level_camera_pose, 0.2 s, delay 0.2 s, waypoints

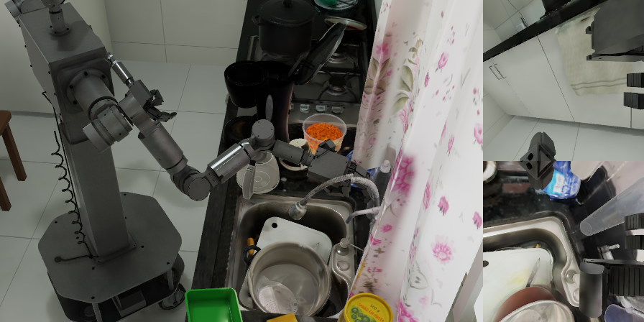R 318 1354 1350, 23 90 37, -59 -17 79, 123, tips -60 -29 152, -102 -168 146, -78 -190 142, -5 -90 64. L -375 1686 2194, 51 47 72, 78 9 -62, 122, tips -62 50 146, -92 188 127, -71 214 122, -11 105 32. Base. Head -40 50. Camera 1516, 0 68 73, 100 0 0
R579838587523590537441483579123t500500500i500500500m500500500r500500500 L406921798551547572578509438122t500500500i500500500m500500500r500500500 B500500500 E500500

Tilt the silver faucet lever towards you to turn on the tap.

R584840586523590537441483579124 L406921798552548571578508438124t501500500 B499501500
